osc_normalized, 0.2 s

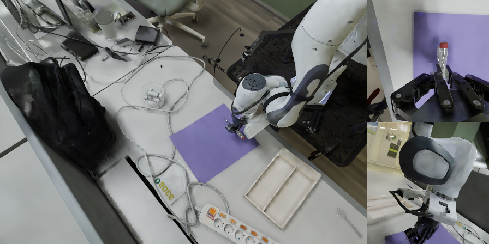R 377 -93 44, 0 3 -100, 99 -10 -1, 14. Camera 835 95 983, -29 -35 -89, -75 66 -1

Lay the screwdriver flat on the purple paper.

[0.001, 0.000, -0.042, -0.007, 0.002, 0.000, 1.00]
